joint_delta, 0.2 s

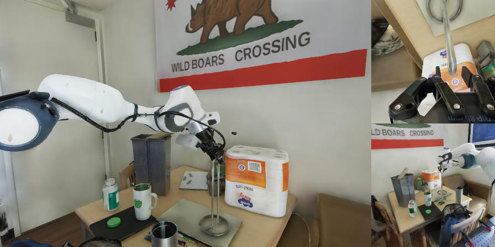R joints -13 50 -2 -53 -2 135 3, 872 -218 329, 48 -15 -86, 29 96 0, 44. Camera 218 -619 569, 75 65 -11, 66 -75 -2

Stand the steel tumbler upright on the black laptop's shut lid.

R499354502307501539493501
